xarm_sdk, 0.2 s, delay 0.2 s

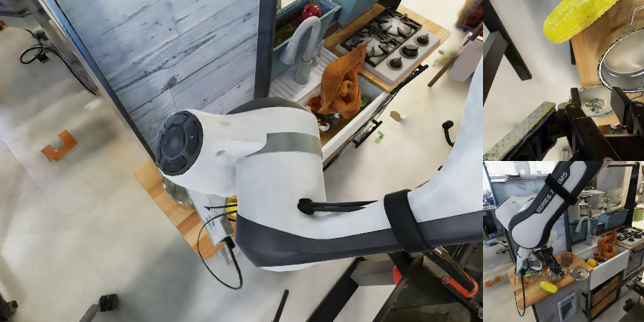R 619 239 76, -9 -42 -90, 98 -21 0, 38. Camera 508 423 616, 33 -30 -90, -67 -74 0
arm.set_servo_cartesian([619.3, 239.2, 75.9, 179.9, 25.5, 77.5])
arm.set_gripper_position(364)

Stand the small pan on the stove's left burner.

arm.set_servo_cartesian([622.5, 240.8, 76.9, 180.2, 25.3, 77.8])
arm.set_gripper_position(355)
